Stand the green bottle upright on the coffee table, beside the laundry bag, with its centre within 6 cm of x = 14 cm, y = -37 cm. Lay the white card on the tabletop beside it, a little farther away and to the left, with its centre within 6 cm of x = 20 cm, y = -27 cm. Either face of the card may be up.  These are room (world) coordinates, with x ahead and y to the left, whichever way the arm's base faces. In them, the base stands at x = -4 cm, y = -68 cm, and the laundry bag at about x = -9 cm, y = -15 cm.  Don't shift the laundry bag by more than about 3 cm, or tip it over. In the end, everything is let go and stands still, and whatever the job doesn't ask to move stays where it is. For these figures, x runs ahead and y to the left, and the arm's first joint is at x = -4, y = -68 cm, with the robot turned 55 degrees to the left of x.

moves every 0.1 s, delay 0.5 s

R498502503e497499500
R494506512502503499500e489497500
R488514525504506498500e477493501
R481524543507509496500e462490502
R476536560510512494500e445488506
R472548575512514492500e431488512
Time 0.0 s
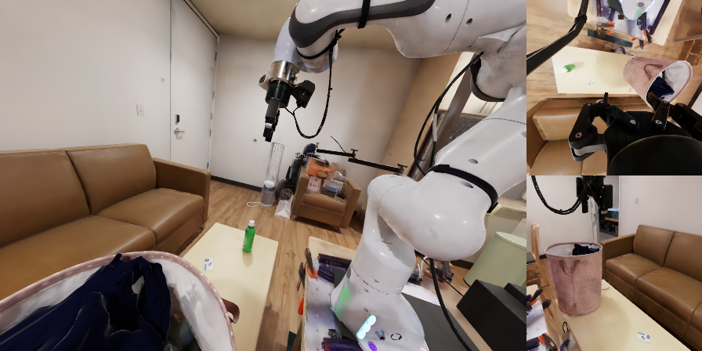C517 R505512380492598481488480403088e612450329

R472560587513515490500e419491521
R474573596513515489500e412497533
R479585601512515489500e409505545
R486597603510515490500e412515557
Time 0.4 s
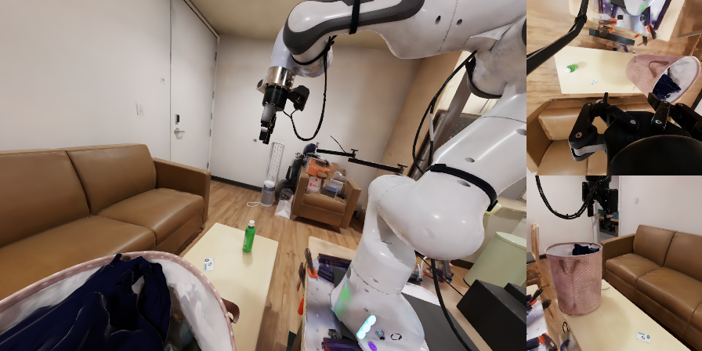C517 R503515384491598483484481403088e608449329

R491571574506510493500e437515546
R496578572505509494500e443523553
R501586572505510496500e450531560
R509603575504511497500e454540571
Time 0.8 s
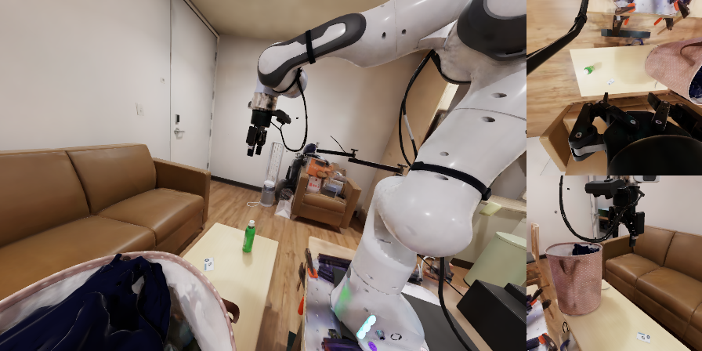C517 R496534410497600496468496406088e587446335

R516618571502511499500e460550579
R511588551501508500500e473541561
R511588542500508501500e481545560
R511585535500509503500e490547557
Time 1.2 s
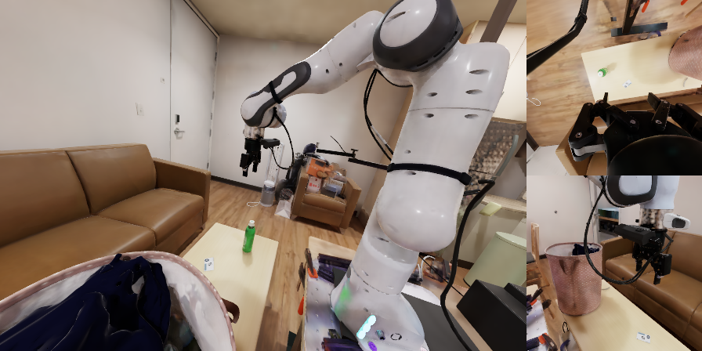C517 R495561433505600502457504410088e567451349

R513588531499509504500e496550558
R516588526499509505500e502552556
R515579521499509505500e505549549
R509562516499508505500e507541538
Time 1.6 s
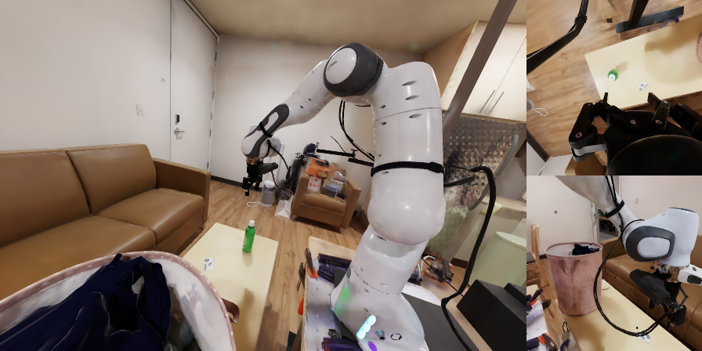C517 R501593450507600503448506415088e556462368

R502539512500505505500e506528525
R496517509501503503500e505515514
R493503507501502502500
R493495506
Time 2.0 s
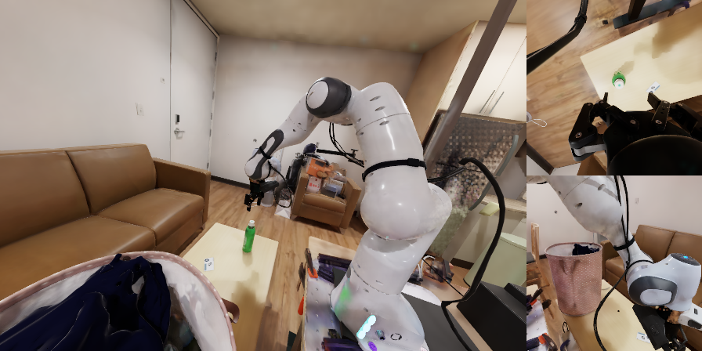C517 R508619457504600500441503419088e554475383

R495494505
R498495504
R499496503
R500497502
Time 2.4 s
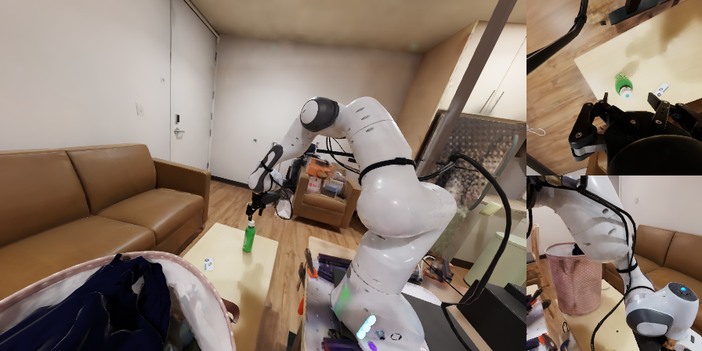C517 R511633459501600499437500422088e555485392

R500498501
hold
hold
hold
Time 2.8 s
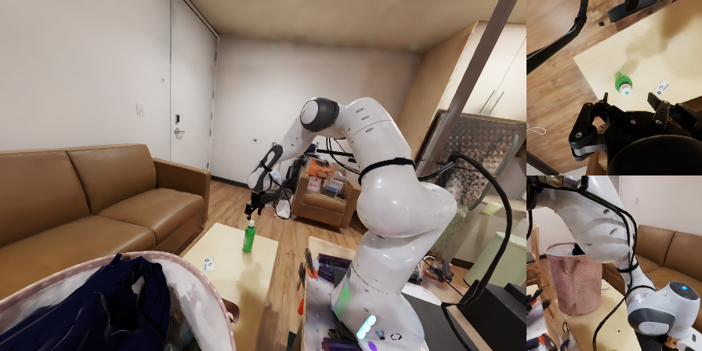C517 R509633460500600499436500423088e555485392

hold
hold
hold
R499509498500500500484
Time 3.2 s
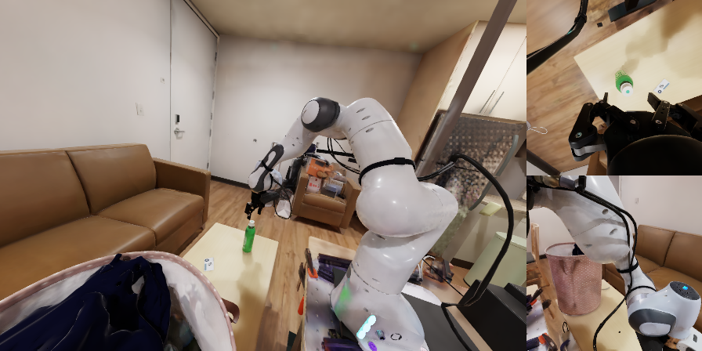C517 R509632461500600500436500423088e556485393

R497517497500500500484
R497518497500500500486
R496523499
R495524502
R494523504
R494522504
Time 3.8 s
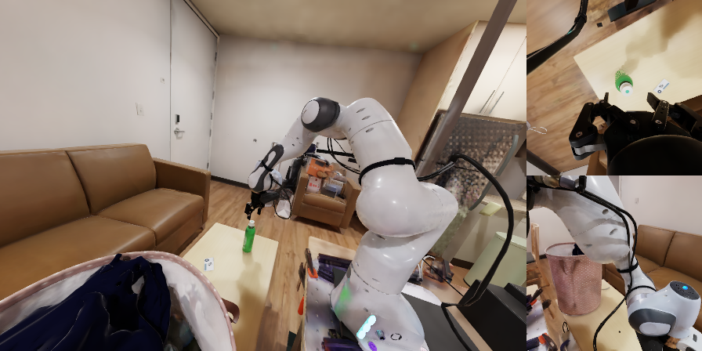C517 R509633460500600499436500423081e556485393

R495517505
R496515505
R496514505
R497515505
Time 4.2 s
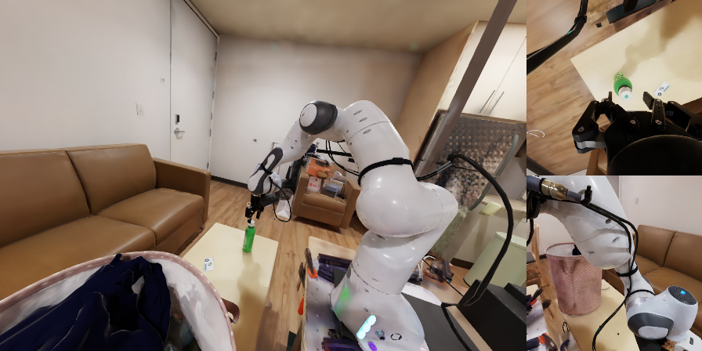C517 R509637459501600498436499423072e555488394

R497516505
R497515505
R498512506
R498509506
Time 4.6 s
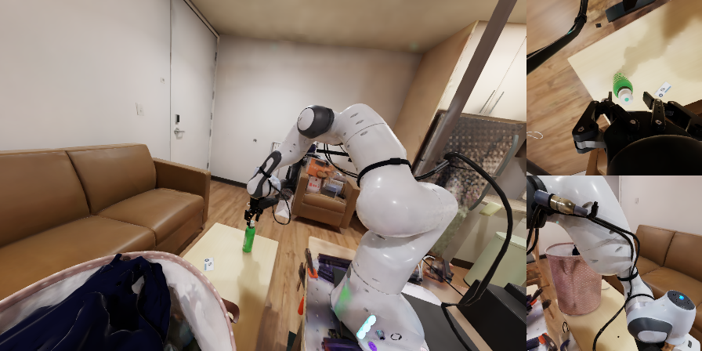C517 R509641458500600498436498423072e555491395

R498507506
R498506506
R499506505
R500506504
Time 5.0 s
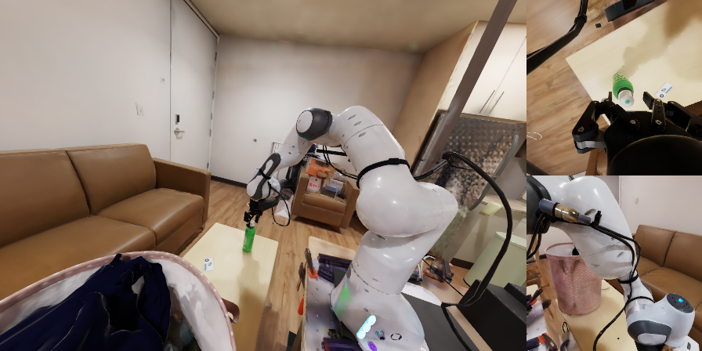C517 R508644458500600497436498423072e554493396

R500504503
R500502502
hold
hold
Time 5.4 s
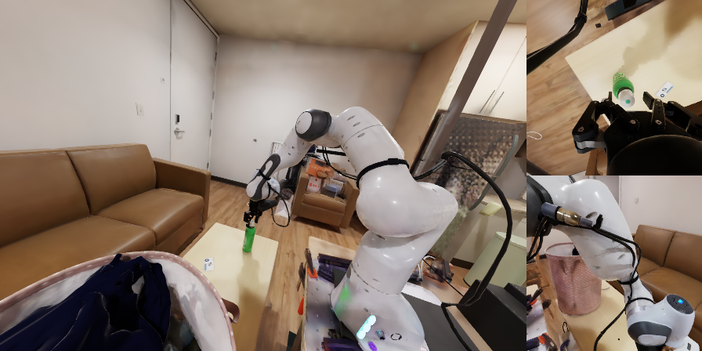C517 R508644459500600498436498423072e554494396

hold
hold
hold
hold
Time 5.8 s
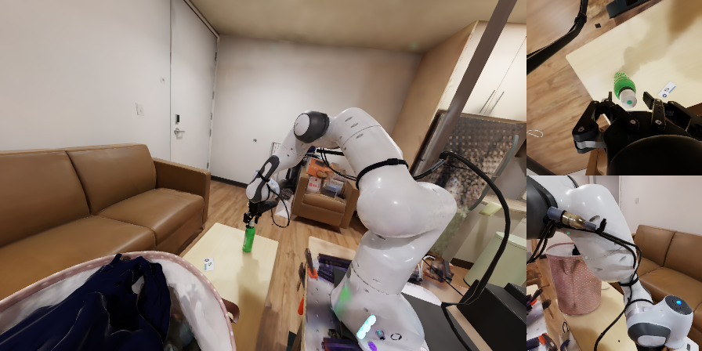C517 R508646460500600500436500423072e553495396

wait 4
R501499498500500500460
R501499498500500500460
R501499498500500500460
R501499498500500500460
R501499498500500500460
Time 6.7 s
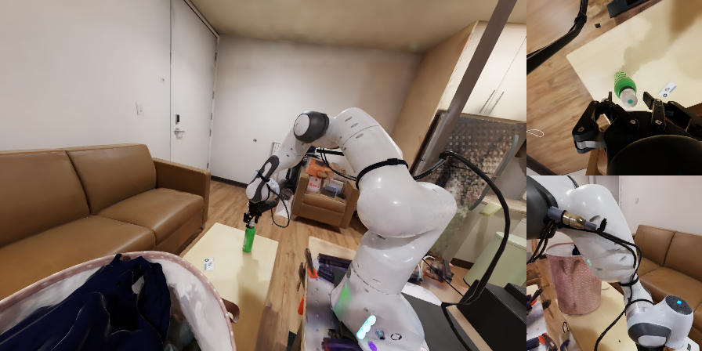C517 R508646460500600500436500423072e553495396

R501500498500500500460
R501500498500500500462
R501500498500500500462
R501500498500500500463
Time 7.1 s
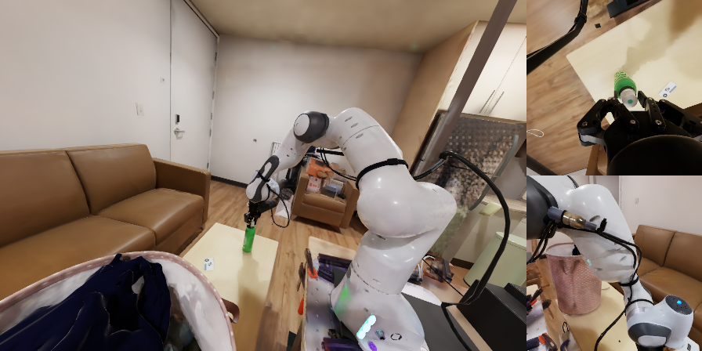C517 R508646460500600500436500423050e553495396

hold
hold
hold
hold
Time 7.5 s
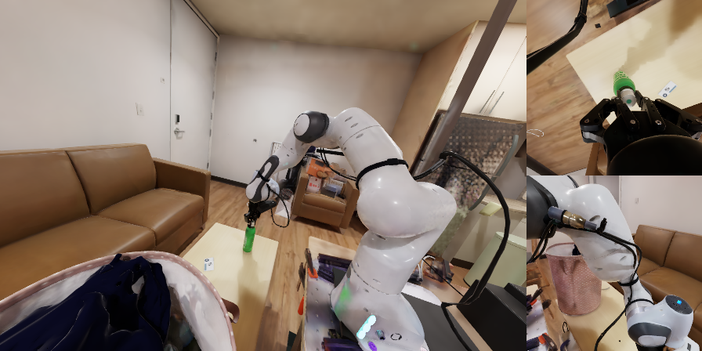C517 R508646460500600500436500423038e553495396

hold
hold
hold
hold
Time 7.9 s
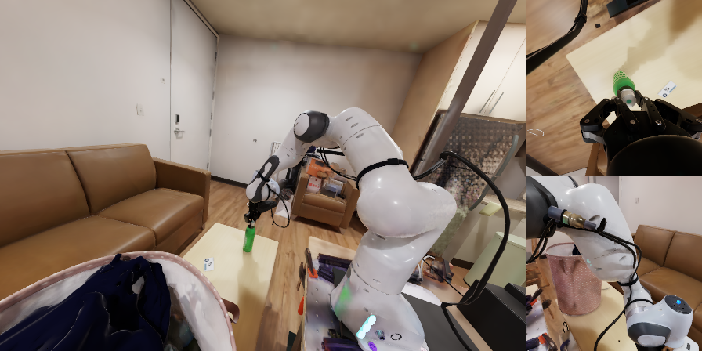C517 R508646460500600500436500423037e553495396

R501488499
R501475497
R500468484500498500490
R498463473
R496463467500497500490
R494469459500497500490
R493475455501497501490
R494481452501497501490
R495485466501498502490
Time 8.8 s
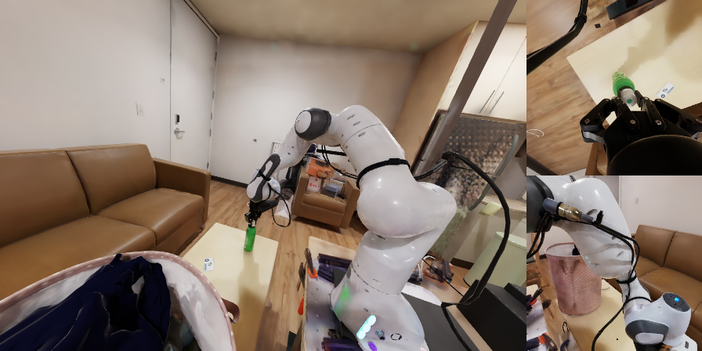C517 R509643457500600500436500423037e553491395

R496486467502497501490
R495486467502497502490
R494487462502497501490
R493487472502498501490
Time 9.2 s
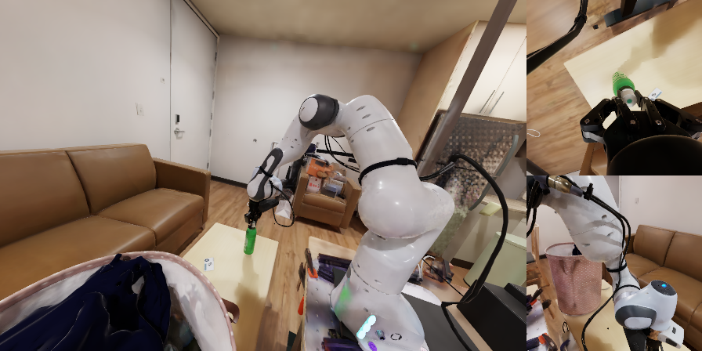C517 R508638445501600498438499421037e553483389

R493486471503497501490
R493486470503497501490
R494487465503497501490
R494487474503497501490
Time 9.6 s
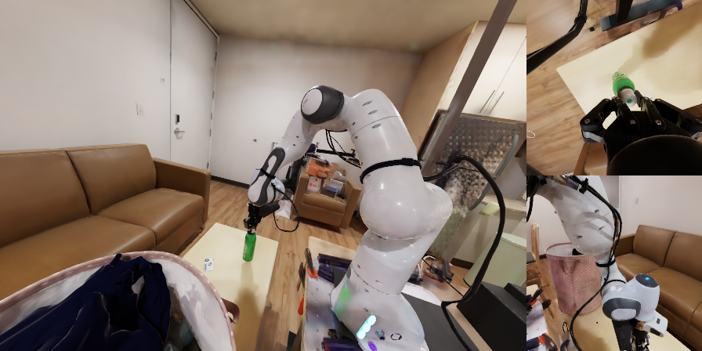C517 R508637432501600498440499420037e551479385

R494487472503497501490
R494487471503497502490
R493487465502497502490
R493488475502498502490
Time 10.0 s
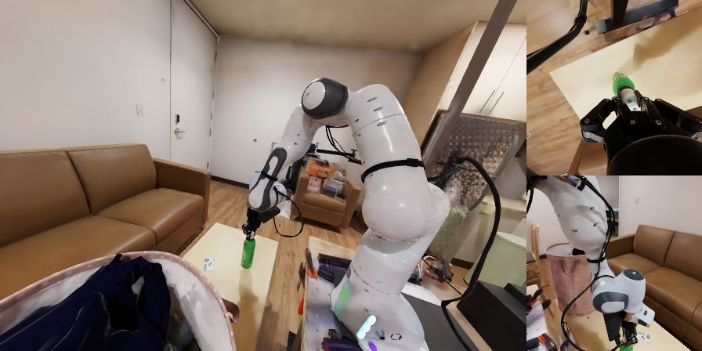C517 R508637422501600498442499419037e550476381

R493488473502497501490
R492488472503497501490
R491488466503497502490
R491489474503497502490
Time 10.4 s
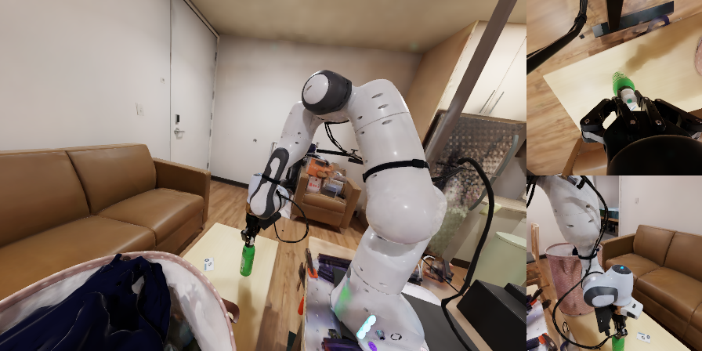C517 R508637409501600498444499417037e547473376

R491489472502497502490
R491489471502497502490
R490489466502497502490
R490489475502497502490
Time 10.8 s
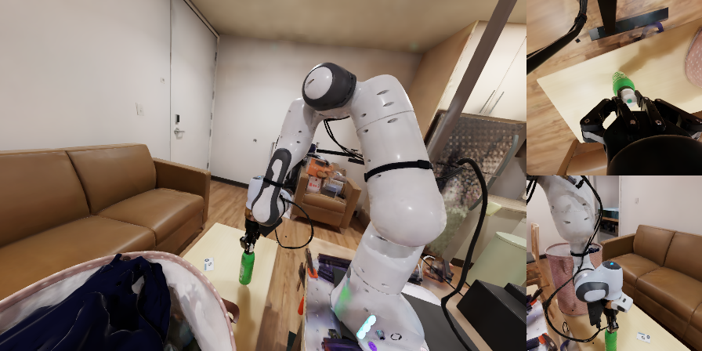C517 R508636399502600497445499416037e545471372

R489489472502497502490
R489489471502497502490
R489490465502497502490
R489490474502498502490
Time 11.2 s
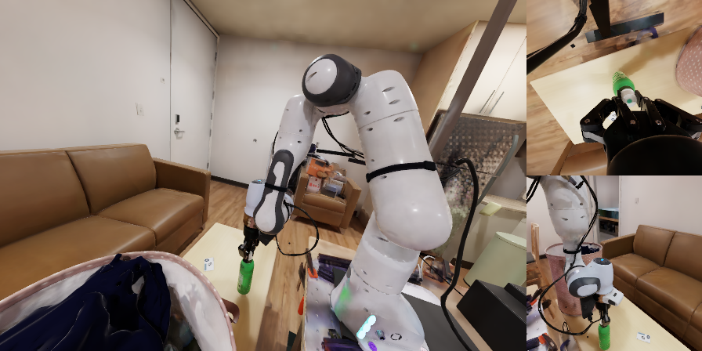C517 R507636386502600498447499415036e542469366

R489492472502498502490
R488493470502498503490
R488494466502498503490
R488501467502498502490
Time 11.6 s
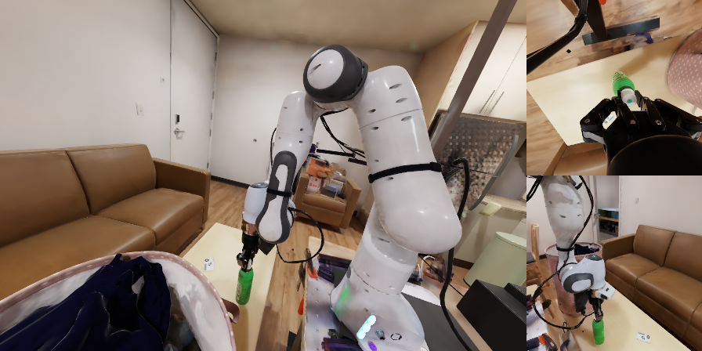C517 R507636375502600498450499414036e539468360

R488505472
R487508480
R487514491
R488517500
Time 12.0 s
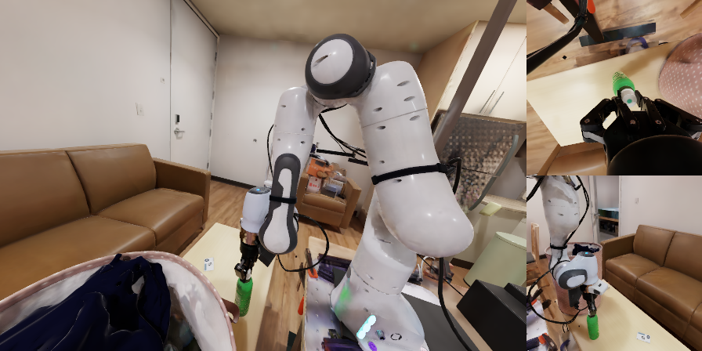C517 R507635364502600498452499412036e536467353

R488518505
R486515507
R484514507
R482513506
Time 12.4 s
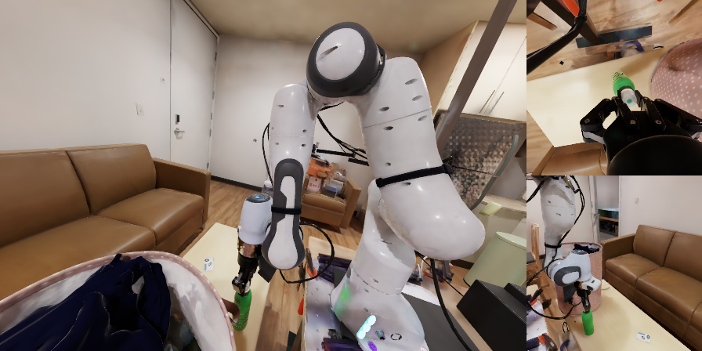C517 R507636354502600499454500411036e533467346

R482513505
R483513505
R483513504
R484510504
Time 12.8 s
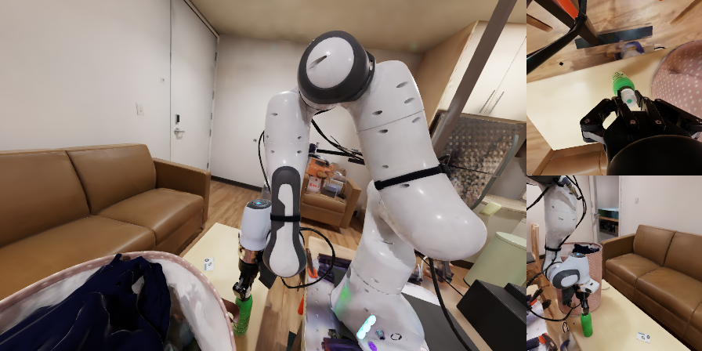C517 R508640352502600499453500412036e529471346

R484508504
R484505505
R483504505
R483503505
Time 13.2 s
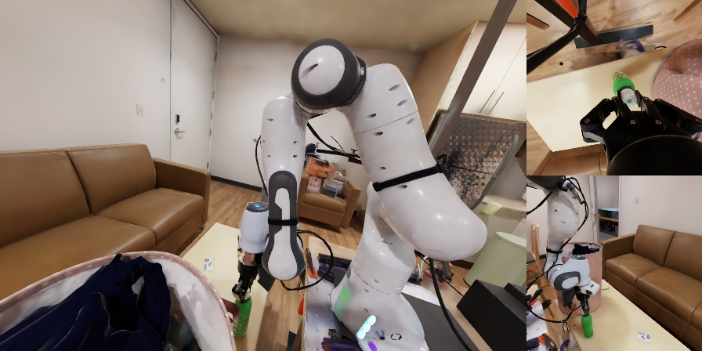C517 R508642353502600499453500412036e527474347

R484503505
R486503504
R491503502
R496502501
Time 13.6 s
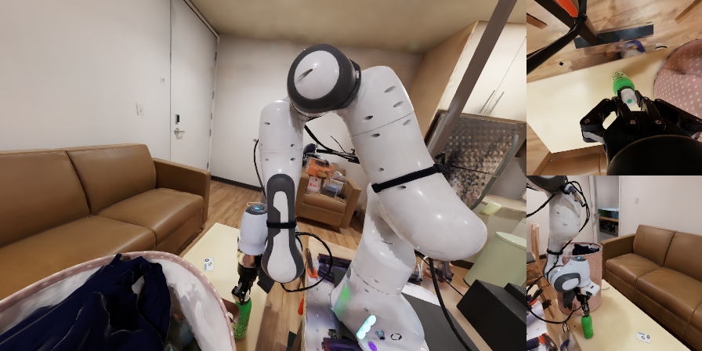C517 R508644353502600499453500412036e525475347

hold
hold
hold
hold
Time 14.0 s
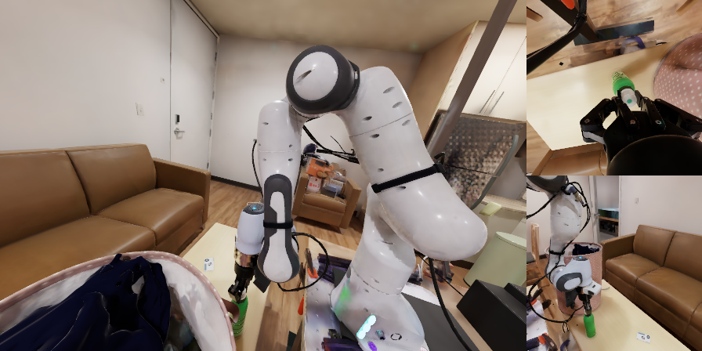C517 R504645354501600500453500412036e525476347

hold
hold
hold
hold
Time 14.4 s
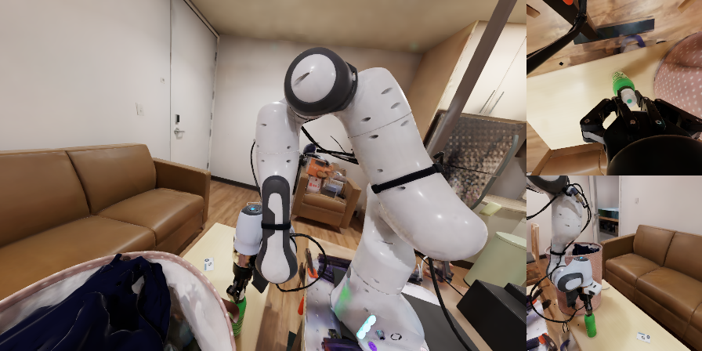C517 R504645354500600500453500412036e524477346

hold
hold
R502499499500500500530
R502499499500500500530
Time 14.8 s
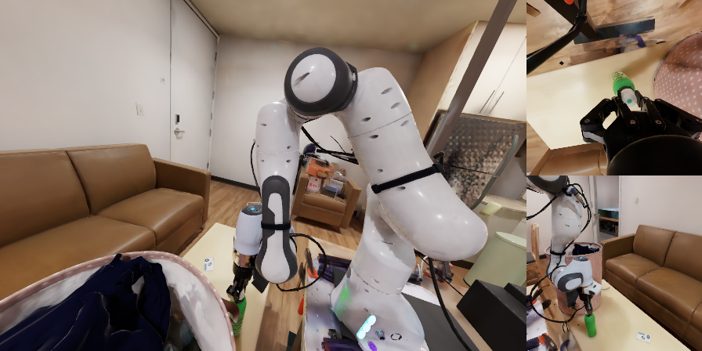C517 R504645354500600500453500412036e524477346

R501499499500500500530
R501499499500500500522
R501499500500500500513
R501499500500500500505
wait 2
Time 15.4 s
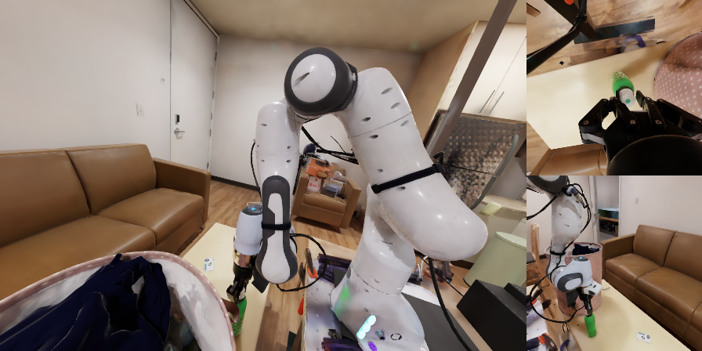C517 R504645354500600500453500412048e524477346

hold
hold
hold
hold
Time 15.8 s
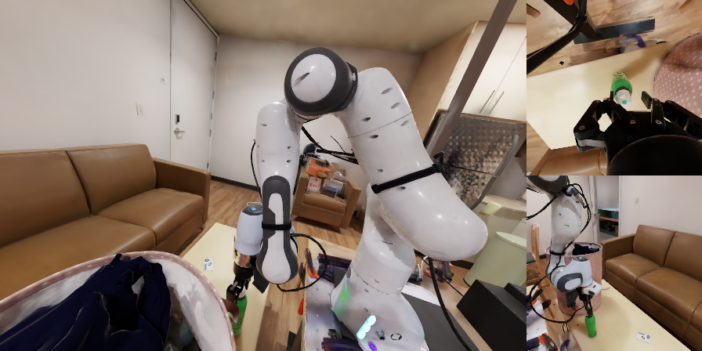C517 R504645354500600500453500412066e524477346

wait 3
R500488500
R500475500
R494461509499502499500
R490451519499504498500
R483460530498507497500
R479473536498509497500
R476488539498509497500
R480499527498507497500
R478506526497507497500
R475511526496508496500
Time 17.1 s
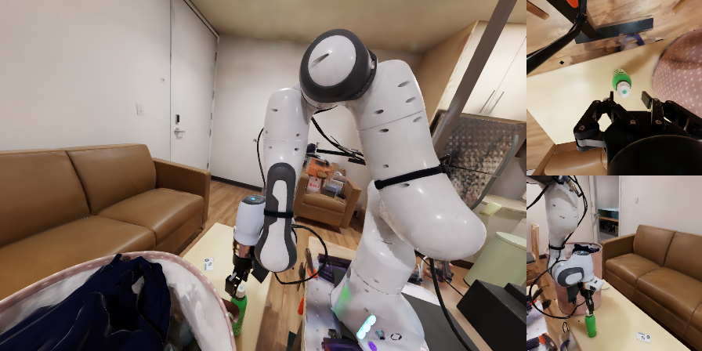C517 R501636357500600500451500413066e531469347

R471514532496509496500
R475514526497507497500
R474516528497508497500
R473517528496509497500
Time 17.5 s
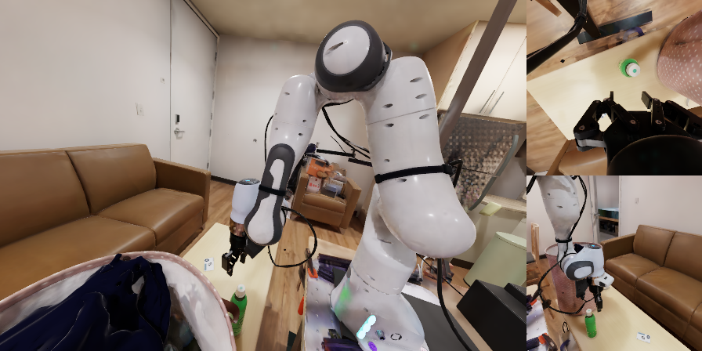C517 R496630369501600500444501417066e539464351

R469517533496510497500
R474515526496508497500
R473516527496508497500
R472518528496509497500
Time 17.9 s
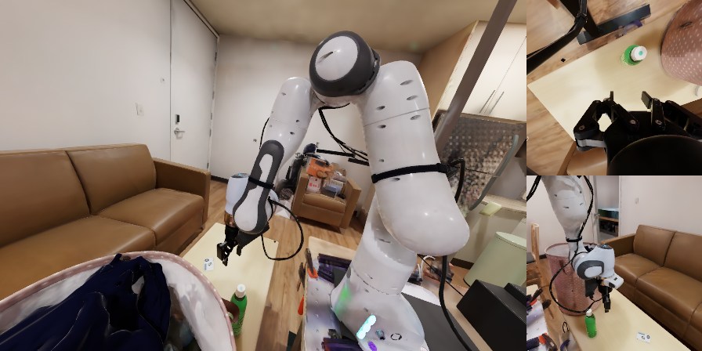C517 R491630378503600499437501422066e538466356

R468518533495510497500
R473517525496508497500
R473522527496509497500
R473527527496510497500
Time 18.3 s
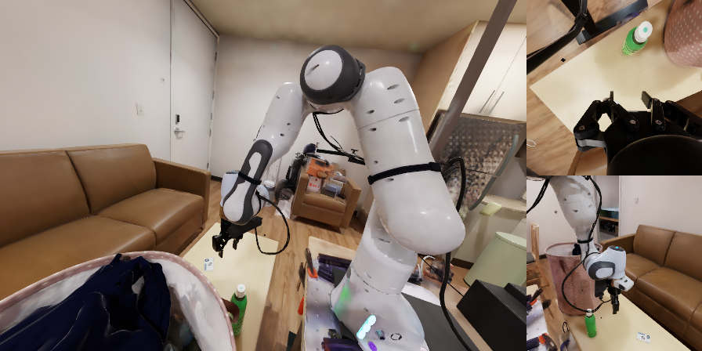C517 R485631387504600497431501428066e536470360

R470531531495512497500
R476528524496510498500
R477534524496510498500
R477539523496511497500
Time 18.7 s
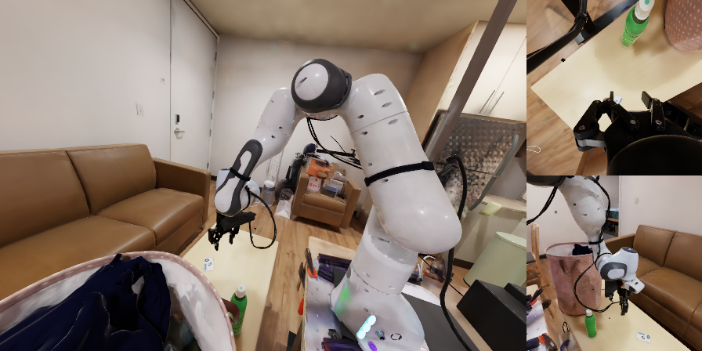C517 R479632396505600495426501433066e534474364

R475543525496513497500
R479537519496510497500
R480542518496510497500
R482546518496511497500
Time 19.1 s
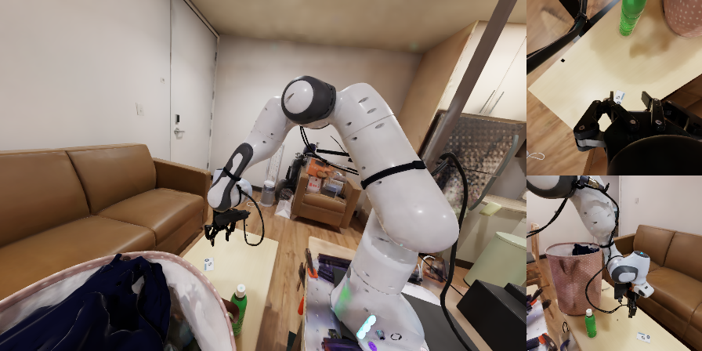C517 R473637405506599492421500439066e530482369

R481551519496513497500
R484543515497511498500
R486547514497511498500
R486550513497512497500
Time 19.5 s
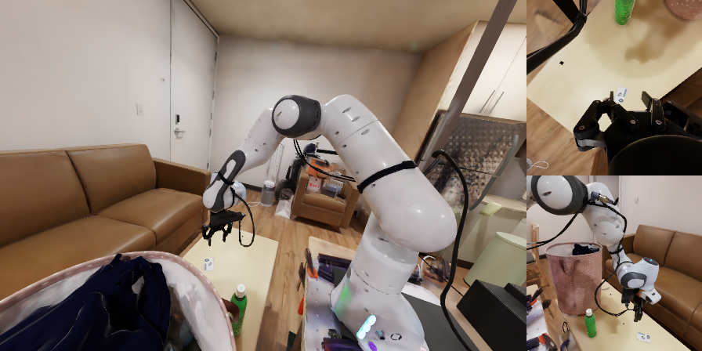C517 R468644412507599489416500446066e527492374

R486554514496513497500
R488546511497510497500
R489548512497509498500
R490547511497509498500
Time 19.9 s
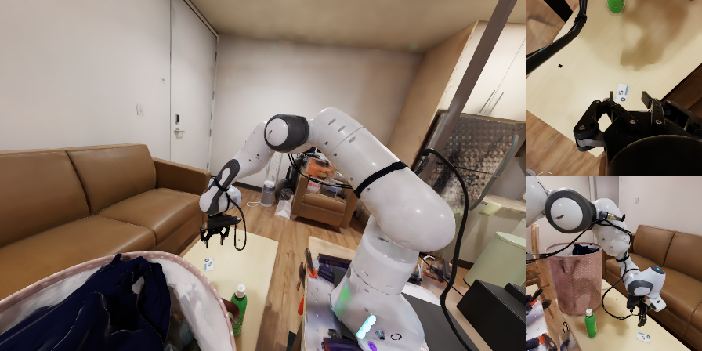C517 R464654417506599486412499453066e524503377

R490545510497509498500
R491543509497508498500
R493535506498506498500
R494531505498505498500
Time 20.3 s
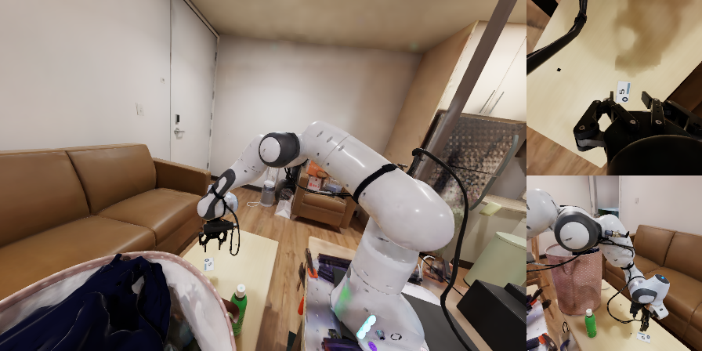C517 R462663420506598484408499460066e523514380

R495528503499504498500
R496525503499504498500
R498524502499504498500
R499523501499504498500
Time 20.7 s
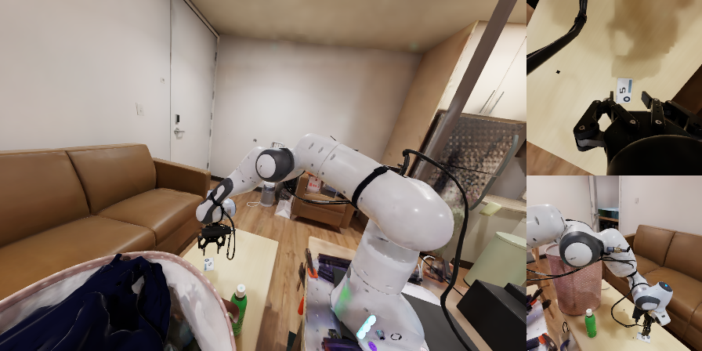C517 R460674423506598482406499465066e523527381

R500522501499504498500
R501522501499503498500
R501520500499503498500
R502518499499503498500
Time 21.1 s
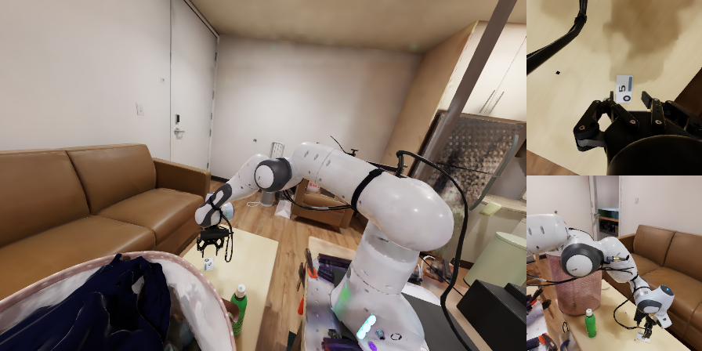C517 R458678425505598481406499466066e523534381

R503515499499503498500
R504513498499503497500
R504511497498503497500
R505511497499503497500
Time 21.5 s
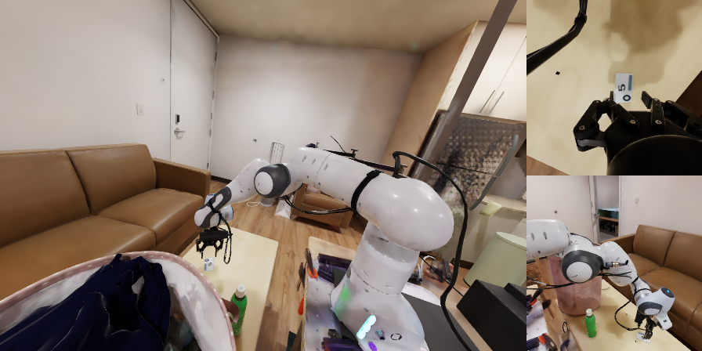C517 R457681426505598481406499467066e524539381

R505511497499503498500
R505510498499503498500
R503507499
R501504500
